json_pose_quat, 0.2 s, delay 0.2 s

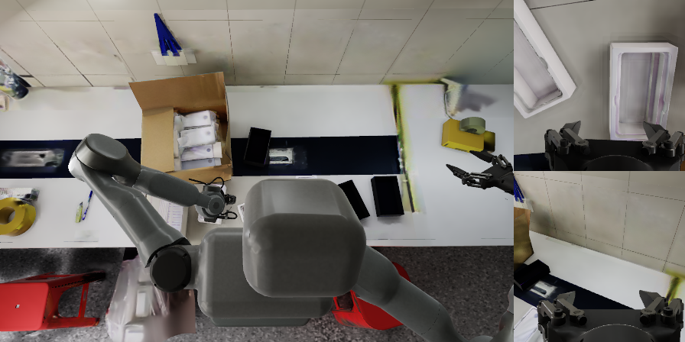R 294 -575 511, 72 38 -58, 47 -88 1, 89. L 286 167 99, 27 -3 -96, 11 99 0, 89. Camera -14 20 1291, 33 0 -94, -1 -100 0
{"right": {"position": [0.294, -0.575, 0.511], "rotation": [0.108, -0.863, -0.217, -0.443], "gripper": 0.089}, "left": {"position": [0.286, 0.167, 0.099], "rotation": [0.139, 0.056, 0.989, -0.006], "gripper": 0.089}}

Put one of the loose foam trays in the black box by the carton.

{"left": {"position": [0.286, 0.169, 0.081], "rotation": [0.140, 0.057, 0.989, -0.007], "gripper": 0.072}}
